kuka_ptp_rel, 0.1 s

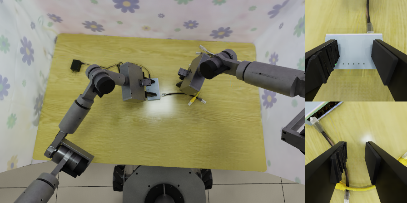R joints 30 101 -73 -49 6 -33 148, 505 -65 52, 10 27 -96, 90 -44 -4, 28. L joints 23 93 -79 -67 -41 82 41, 480 68 42, 6 -60 -80, -99 -10 0, 50. Camera 253 73 794, 22 -1 -98, -2 -100 1

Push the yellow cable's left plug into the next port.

R: PTP_REL {A1 -0.04, A2 -0.09, A3 -0.19, A4 -0.28, A5 0.08, A6 0.41, A7 0.74}
R: GRIP(28.2)
L: GRIP(48.3)
